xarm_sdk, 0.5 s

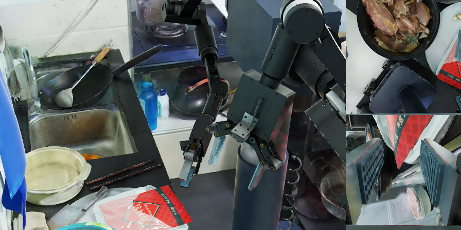R 275 78 72, 54 77 -34, -19 -28 -94, 32. L 299 490 423, 29 1 -96, 60 -78 17, 84. Camera 619 1278 1122, -21 -81 -55, -97 25 0
right.set_servo_cartesian([274.5, 78.1, 72.0, -109.7, -0.3, -35.0])
right.set_gripper_position(319)
left.set_servo_cartesian([299.1, 490.5, 422.7, 169.7, -13.3, 40.1])
left.set_gripper_position(849)

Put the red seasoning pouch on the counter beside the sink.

right.set_servo_cartesian([296.2, 109.7, 47.1, -110.0, -0.1, -35.0])
right.set_gripper_position(342)
left.set_servo_cartesian([299.1, 490.4, 422.8, 169.8, -13.3, 40.1])
